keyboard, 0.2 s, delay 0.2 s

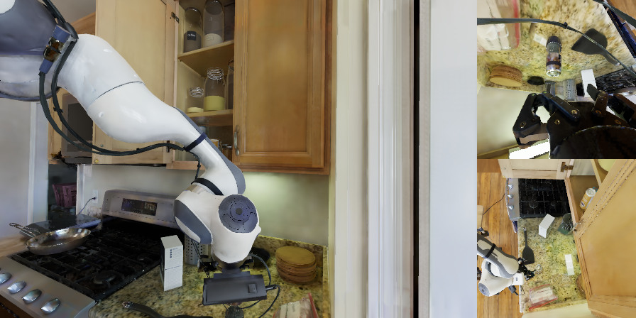R -38 325 574, -12 69 71, -99 0 -16, 88. Camera 519, 0 -1 100, 100 -2 0

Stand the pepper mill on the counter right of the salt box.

> d5 f2 s4 k1 x1
